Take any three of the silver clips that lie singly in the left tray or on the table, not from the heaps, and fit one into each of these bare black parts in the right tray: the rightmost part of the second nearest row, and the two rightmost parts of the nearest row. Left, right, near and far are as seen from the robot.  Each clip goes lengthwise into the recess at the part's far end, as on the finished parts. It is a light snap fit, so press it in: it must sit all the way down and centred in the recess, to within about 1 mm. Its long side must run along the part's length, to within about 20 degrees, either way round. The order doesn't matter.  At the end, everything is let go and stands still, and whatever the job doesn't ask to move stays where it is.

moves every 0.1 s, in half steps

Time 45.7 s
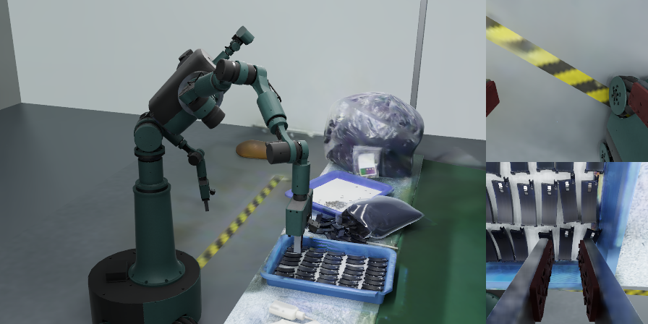C520 R538690599499600500471500404015e505580652 L453802913511599502514500401086e389683909

hold
hold
hold
hold
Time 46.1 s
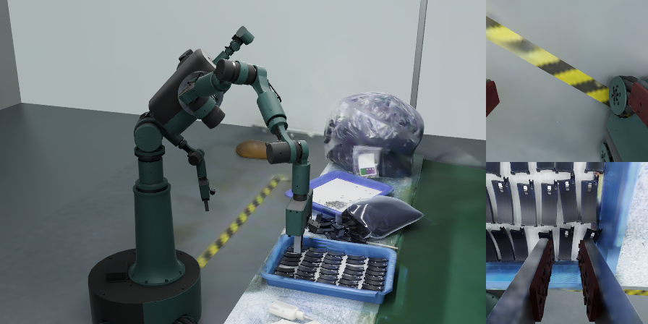C520 R538690599499600500471500404015e505580652 L453802913511599502514500401086e389683909

done
